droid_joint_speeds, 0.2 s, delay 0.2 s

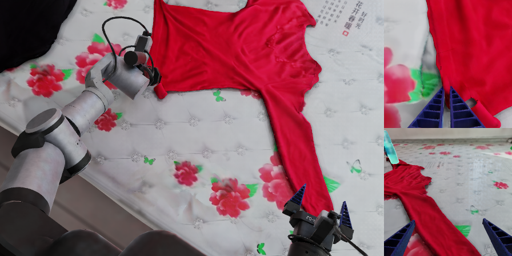R joints 10 -15 9 -108 -10 14 -87, 445 -217 167, 95 14 -27, 14 -99 -1, 103. L joints -44 35 -25 -37 37 41 67, 529 403 26, 48 15 -87, 30 -95 0, 10. Camera 143 -14 1185, 25 16 -95, 54 -84 0

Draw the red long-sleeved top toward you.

[0.00, 0.00, 0.00, 0.00, 0.00, 0.00, 0.00, 0.00, 0.45, 0.15, 0.02, -0.87, -0.41, 0.36, -0.69, 1.00]
